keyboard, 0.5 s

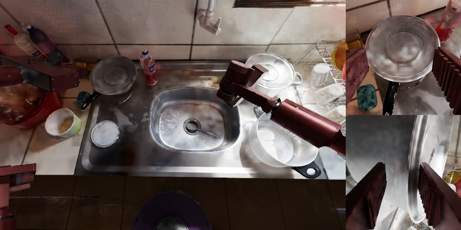R 346 569 371, 65 56 51, 40 -82 40, 27. L -330 431 340, 26 71 66, 93 1 -37, 53. Base. Camera 696, -1 93 37, 100 1 0

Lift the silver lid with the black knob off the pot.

R> d2 r20 w4 i2 l2 x6
